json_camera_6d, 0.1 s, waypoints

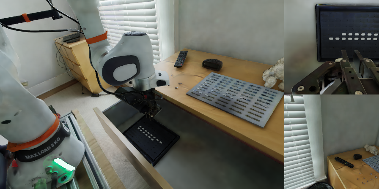R 35 95 603, 16 78 60, -67 -36 65, 17. Camera 407, -16 -78 -60
{"arm": {"position": [0.035, 0.095, 0.603], "rotation": [-0.724, 0.507, -0.469, -0.671, -0.358, 0.649], "gripper": 0.017}}

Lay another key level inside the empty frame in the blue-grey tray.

{"arm": {"position": [0.038, 0.152, 0.655], "rotation": [-0.748, 0.494, -0.443, -0.644, -0.381, 0.664], "gripper": 0.017}}
